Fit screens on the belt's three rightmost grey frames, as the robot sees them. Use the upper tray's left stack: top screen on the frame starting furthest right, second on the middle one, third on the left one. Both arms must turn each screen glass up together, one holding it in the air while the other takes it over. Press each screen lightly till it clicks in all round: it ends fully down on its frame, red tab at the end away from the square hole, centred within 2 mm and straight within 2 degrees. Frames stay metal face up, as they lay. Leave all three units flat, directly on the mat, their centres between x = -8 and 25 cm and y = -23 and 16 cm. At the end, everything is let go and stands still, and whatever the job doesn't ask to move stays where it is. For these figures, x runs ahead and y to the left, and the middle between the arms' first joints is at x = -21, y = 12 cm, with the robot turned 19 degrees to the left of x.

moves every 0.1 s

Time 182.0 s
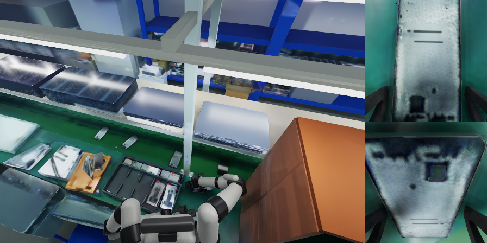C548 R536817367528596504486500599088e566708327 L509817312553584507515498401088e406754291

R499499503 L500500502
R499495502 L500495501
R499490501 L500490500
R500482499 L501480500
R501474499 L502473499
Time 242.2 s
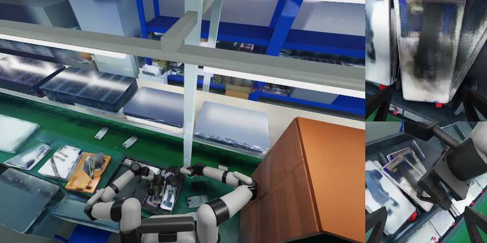C548 R473769359429569485447463577088e574697320 L455797360522597492403522504081e389725306

L501506502502501505500
L502507501501502505500
L503506500501502504500
L503503501501502503500
L499503500
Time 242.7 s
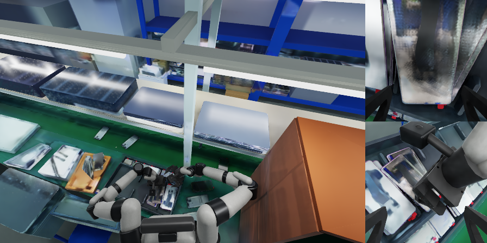C548 R473769359429569485447463577088e574697320 L455799360515599494402516507081e391727307

hold
L498502500
L498502499
L498502500
L498502499
hold
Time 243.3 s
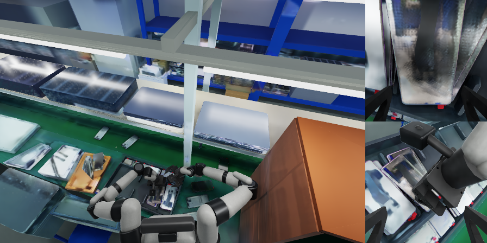C548 R473769359429569485447463577088e574697320 L456799361515599494401515508081e392727308

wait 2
L500501502
L501503504
L501503505501499499500
L502503504
L502503504
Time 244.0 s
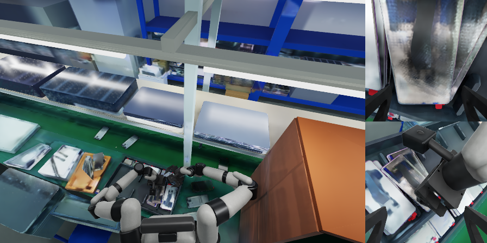C548 R473769359429569485447463577088e574697320 L455801362514599495401514507081e392728308

L503503504
L502503504
L503503503
L503504501
L503504500
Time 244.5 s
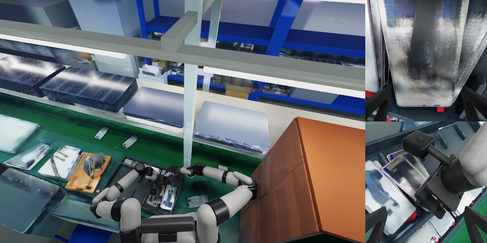C548 R473769359429569485447463577088e574697320 L456803363514599495401514507081e393730309

L501502500
hold
hold
hold
hold
hold
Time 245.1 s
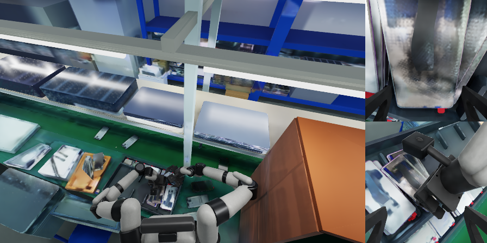C548 R473769359429569485447463577088e574697320 L456803363515599495401515507081e394730309

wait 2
L501501500
L502501500
L503501500
L502502500
L501503500
L501503500
L501502500
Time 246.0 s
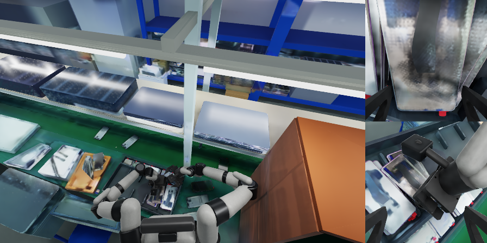C548 R473769359429569485447463577088e574697320 L456804363515599495401515507081e394731309

L501502500
hold
hold
hold
hold
L501500500500500500482
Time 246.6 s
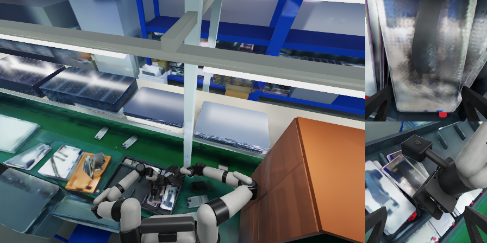C548 R473769359429569485447463577088e574697320 L457805363515599495401515507078e394732309

L501500500500500500482
L501500499500500500488
L501500499500500500488
L501500499500500500488
L500498499
L499496500
L498492500
L498489500
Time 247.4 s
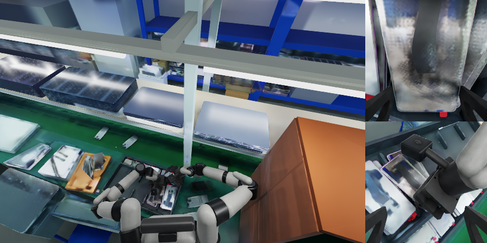C548 R473769359429569485447463577088e574697320 L457804363516599495402516507075e394731309

L496483501
L495481502
L494478502
L494477502
L495486501
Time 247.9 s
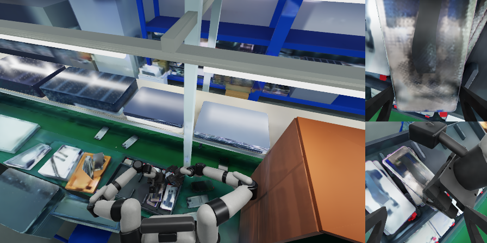C548 R473769359429569485447463577088e574697320 L455795364516599494402516507075e392725309

L497495500
L499499498
L499499498
hold
hold
hold
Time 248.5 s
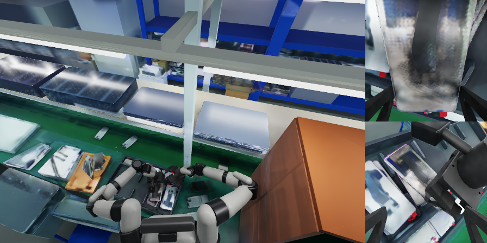C548 R473769359429569485447463577088e574697321 L455794364515599495402516507075e391724309

hold
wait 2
R496495501502499502500 L499498498497497494490
R491491503504497503500 L499496497494493487490
R489487503506496504500 L496495498493491485490
R487487502506495504500 L494497497492491486490
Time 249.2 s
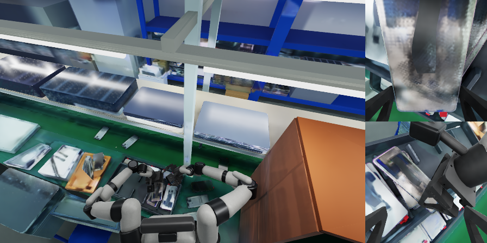C548 R470765360427567486447457573088e574697321 L455791363533594490405532497075e389723306

R488487500506495504500 L496496496492492485490
R488486499506496504500 L496495498493492485490
R489486498506496504500 L495495498493491485490
R488485496506495504500 L496495498492491485490
R489485495505496505500 L496495497492492485490e497510491
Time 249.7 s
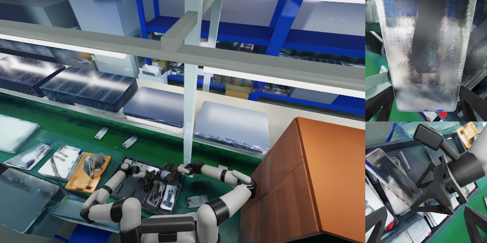C548 R465760360423562487446447566088e573697322 L455788361559580486420556479075e387724302

R491487494503497506500 L497494498493492485490e498511491
R495490494500498506500 L498495497492491485490
R497492495499499507500 L497496497492491485490
R498495494497500507500 L496494500493491485490
R498495494497500507500 L497493499493492484490
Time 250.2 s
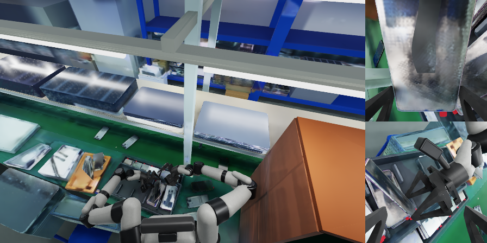C548 R463756357417554484450442565088e574699322 L455784360578561487439570462075e386728298

R499494494498500508500 L498493498492492484490
R500495494498500508500 L497492499492491485490
R501497493497500507500 L498490499493491485490
R500496494497500507500 L497491497493491485490
R501496495497500507500 L497492498492491485490
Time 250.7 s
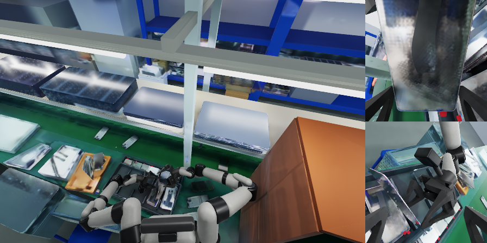C548 R462753353411540481458439567088e575702320 L455778358594532495470578445075e386731295

R502497495497500507500 L497492498492492485490e501511490
R503498494497500507500 L498492498492492485490e501512489
R503498494497501507500 L499493497492491485490
R503499495498501507500 L499492497493491484490
R503499494498500507500 L498491498493492485490
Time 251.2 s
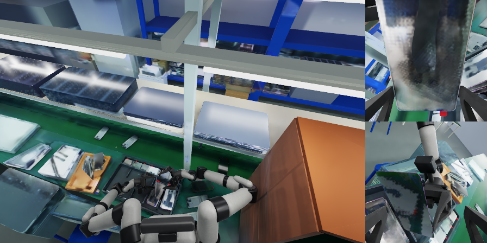C548 R463751350406527479466437570088e576705319 L455774358600505507501574432075e386735290

R501500494497500507500 L500490498493492485490
R500501495498500506500 L499490498493491484490
R496502496499500504500 L500492497495494488490
R494501497 L500495497496497492490
R493500497 L499495499498497494490
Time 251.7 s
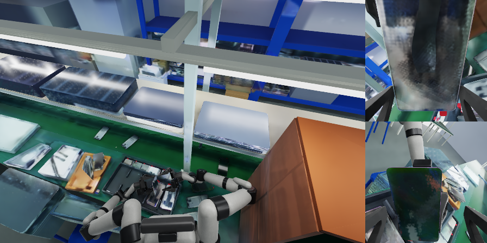C548 R462751348404519478471437572088e576709319 L455770357597487518523565427075e386738286

R493501497 L499495501499497495490e501506493
R493502496 L500496499498498495490e501507492
R493502496 L500497499498498495490
R494501496 L500497500499498496490
R495500496 L499497501
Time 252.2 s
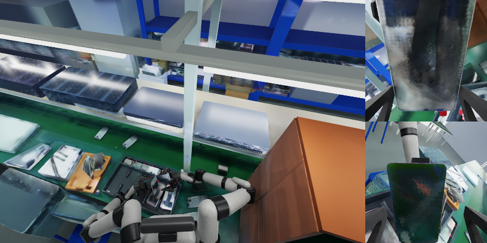C548 R460751348404519479471436572088e576710319 L455769356596481521529561426075e387739284

R497500496 L499497502
R497501496 L499497502
R497501496 L499498502
R498501496 L499498502
R498500497 L499499502
hold
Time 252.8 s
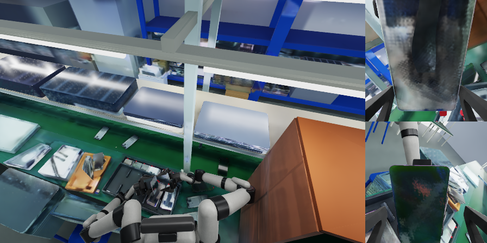C548 R460751347404519478471436572088e575710320 L454769357595480522530561426075e387739284

hold
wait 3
R494503498498500501500
R489505496
R491505496
R494504498499499500500
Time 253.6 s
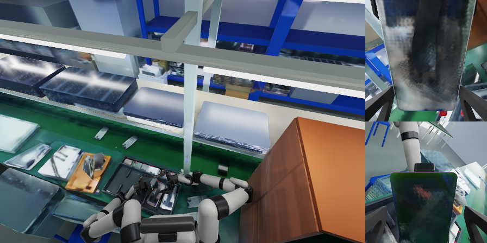C548 R456752345404518477471438573088e574712321 L454768357595480522530561426075e387740284

R494504500
R494505500
R495505500
R496505500
R497503501
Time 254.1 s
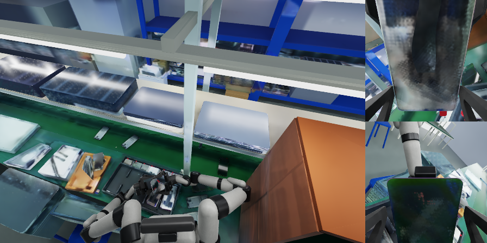C548 R453753344404517476471438573088e572714322 L454768357595480522530561426075e387740284

R497503502
R496504501
R497504501
R499503501499500499474
R501503503499501499474
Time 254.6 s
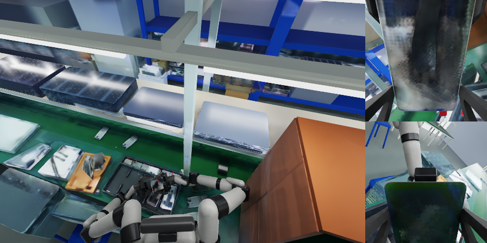C548 R451753343404517476471438573076e571715323 L454768357595480522530561426075e387740284

R502502503499501499486
R502502503499500499488
R502502503499500499488
R502502503500501500488
R502502502
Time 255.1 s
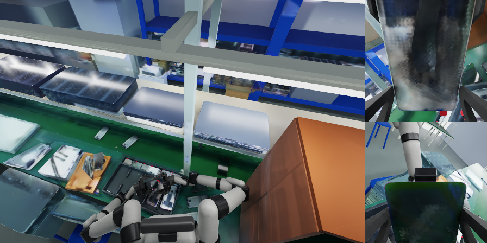C548 R451754343405517476470438573075e571716323 L454769357595480523530560426075e387740284

R501501502
R501501502
R501501502
R501501502
R501501502
R501501502
hold
L500500499500500500515
L500500499500500500515
L500500500500500500512
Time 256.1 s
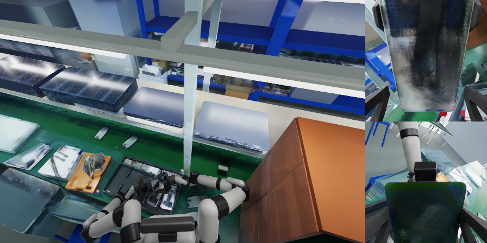C548 R452755345404518478471439574075e571715323 L454769357595480522530561427087e387740284

R497496495
R497496495
R498496496
R498498497
R502498499 L494501499
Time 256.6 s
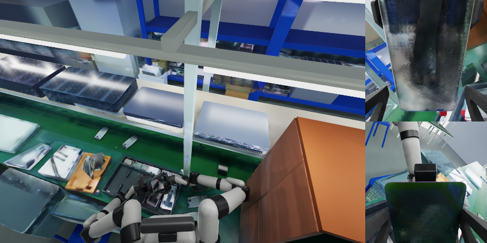C548 R452755344404518477471438573075e572715323 L454768357595479522530561427088e387739284

R505498500 L488502498
R509503501498501494490 L489505497503503507500
R511508501497503489490 L493507497506507514500
R512508502497505486490 L495505498509510517500
R512508501497505486490 L494505500509510517500
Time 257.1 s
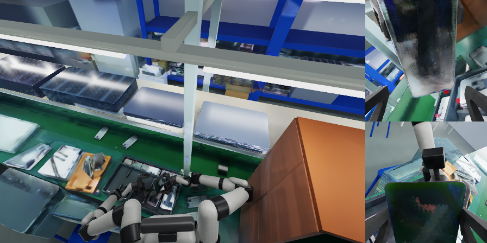C548 R456758345407531481466446577075e574709321 L451770355599494511512571430088e385736286

R512508501497504487490 L494507498509509517500e497494503
R512509501497504487490 L495507498509509517500e497495501
R513509501497504486490 L498507496508510516500
R512508500497504487490 L499509495507510516500
R512507501497505487490 L498506499508509516500
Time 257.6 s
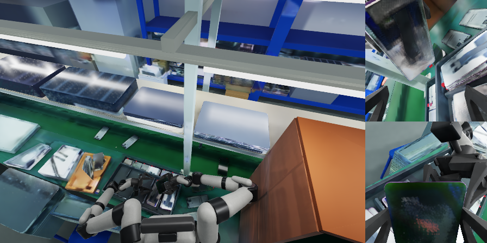C548 R461763346415552487461458582075e576700319 L450774353597522496479579442088e384733289

R512508499497505487490 L498504500509509516500
R514509499498504487490 L498506498509509517500
R515511499497504487490 L498507498509509517500
R518514499497505486490 L497507499508509516500
R520515499498505487490 L497506499508509516500
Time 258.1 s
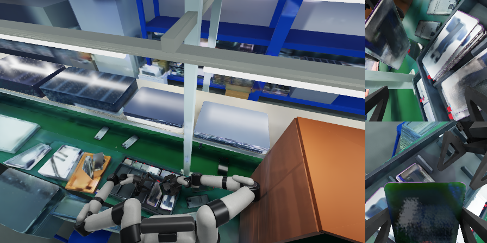C548 R469770346429570492460470587075e576694317 L449777352585550486449575459088e383728291

R524518498499505487490 L498506499509510517500
R527521497499506487490 L498505499509510517500e500498502
R528521497499506487490 L498507500509509516500e500500502
R527520497499506487490 L499509498509509515500
R527519498500506487490 L500514495508510514500
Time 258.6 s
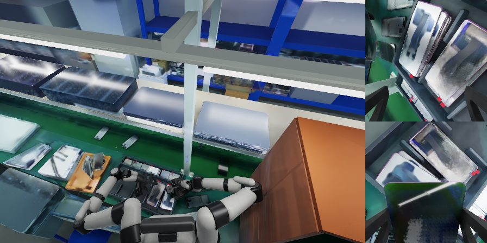C548 R483781344447585496464481591075e576691316 L447781351563575482423560481088e382727292

R526520497500506487490e496492501 L501515495508511514500
R526520497500506487490e495493503 L503515495509512514500
R525520499500505487490 L504514495509512514500
R526521499500505487490 L503514496509511514500
R526523497500506487490 L503515496509511514500
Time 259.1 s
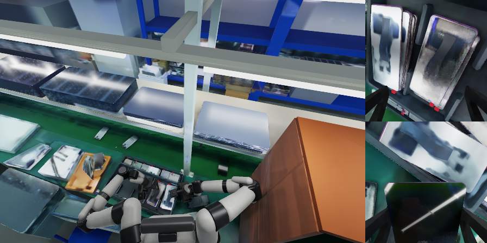C548 R496792343468595501470489595075e574690317 L447789349537592485408538506088e384729294

R526523495499506488490 L504514496508511513500
R526524495499506489490 L504513496508511512500
R518518494498504493490 L503508498506507508500
R516517494498504494490 L503508498505506507500
R518518495499504493490 L501510497506507509500
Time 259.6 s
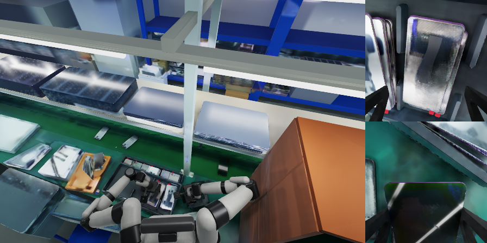C548 R507801342484599503477493597075e573694319 L448795348517598491404519522088e386732295

R520521493498505493490 L504509496505508508500
R511512495498503496490 L503504498503504505500
R508509498499502497490 L501504500503503504500e500493505
R509510497500502496490 L501504500504504505500e500491506
R511511497499503496490 L501503499503504504500
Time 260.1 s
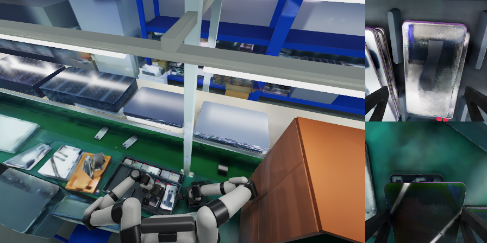C548 R513807340491600503481496598075e573697320 L450798346508600496406509532088e387732297

R508509495498502497490 L499502501503503504500
R507507498499502498490 L500503500502502504500
R506506498500501498490 L501502499501502503500
R506506498500501498490 L502502500e500493505
R505506498499501498490 L501502500502502502500e499491504
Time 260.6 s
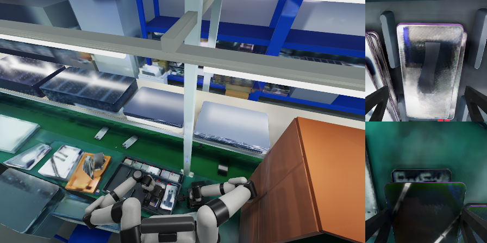C548 R516809339494600502483497599075e573699320 L450799346503600498407504536088e388732298

R505505498499501498490 L499501501502501502500
R505505498499502498490 L497502501502501503500
R504504498 L499502499
R502502500
hold
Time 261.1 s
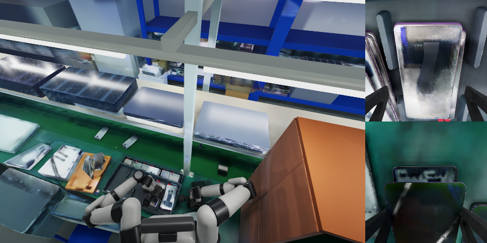C548 R517811338496600501485498599075e572700320 L450800346501600499407501537088e388731299

hold
hold
hold
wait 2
R499502500 L500504500
R498504500501499499490 L500507500
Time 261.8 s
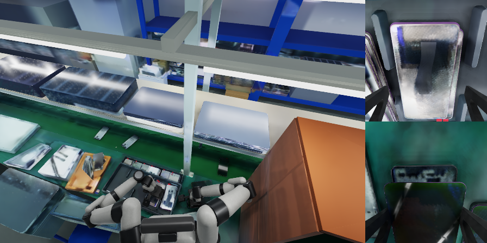C548 R517811339497600501485498599075e572700321 L449800346500600500407500537088e388731299

R496505499 L500510499
R495504499 L501511498
R497503499 L499508499
R499502500 L499506500e501499502
R499502500 L499506501e501498502
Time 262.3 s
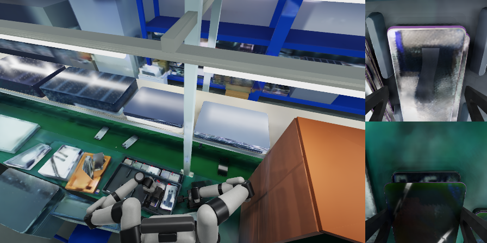C548 R516813338498600502484498599075e571702322 L450804346500600501407500537088e389733298

R499503500 L498507500
R499503501 L499505501
R499503501 L500505500
R498504501 L500506499
R498503502 L499506499
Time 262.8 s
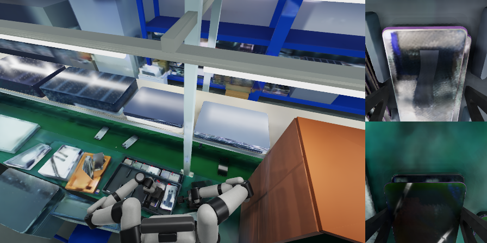C548 R516814338498600501484498599075e571704322 L449806346499600501407499537088e389734298

R499501502 L500503499
R499499502
R499499502
R499499502
R499499502
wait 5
R500501500
R500501500
R499502499
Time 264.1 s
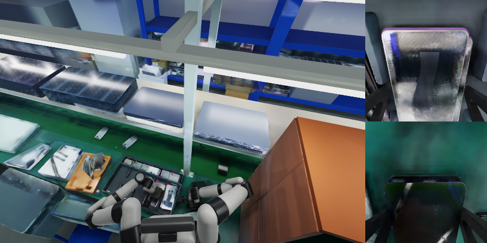C548 R516815338498600502484498599075e571704322 L449807346500600500407500537088e389734298

R500502499
R500502500
R500502501
R500502500500500500515 L500500500499500500474
R500502500500500500515 L500500500499500500474
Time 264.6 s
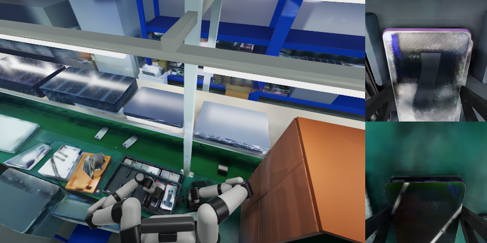C548 R516815338498600502484498599082e571705322 L449807346500600499407500536076e389734298

R500501500500500500512 L500500500500500500486
L500500500500500500488
L500500500500500500488
L500500500500500500488
hold
R500498500 L500498500
R500496500 L500496500
R500494500 L500494500
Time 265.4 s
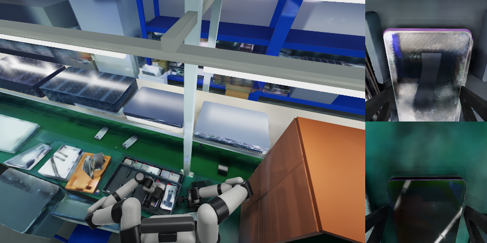C548 R516815338498600502484498599088e571705322 L449806346500600499407501536075e389734299

R500495499 L500496500
R500494499 L500496500
R502494498 L500494499
R502493498 L500494499
R505496498499500499460 L500494500
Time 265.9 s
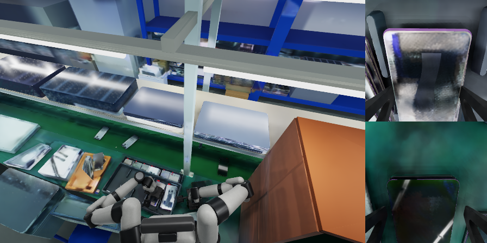C548 R515813339497600503484497599081e571703322 L450804346501600499407501537075e389732299

R507499498499501499460 L500495500
R508500498499501499475 L500494500
R507500497499500499495 L499496500
R507500497 L499496500
R508500498 L499496499
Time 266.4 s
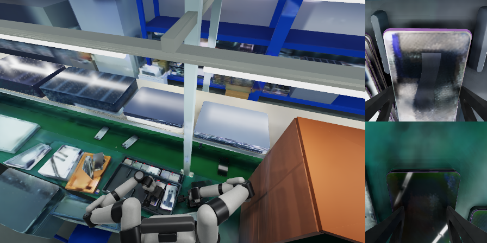C548 R517813339498600503484497599048e571702321 L450802346501600499407501537075e388731299

R509500498 L500495500
R508501498 L500496500
R508501498 L499496500
R508501498 L499495499
R510501498499501499500 L499494499
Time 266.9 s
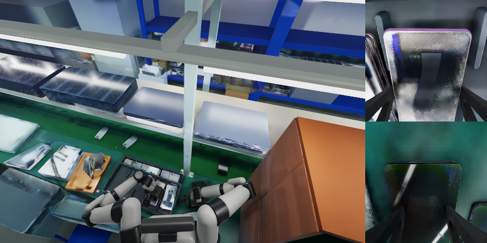C548 R519813339498600503484497599048e572701321 L450800346501600499407501537075e388729300

R508501498 L500496500
R505502498 L500496500
R503504498 L500495499e498491503
R503506497 L499494500e498490503
R501505498 L499493502
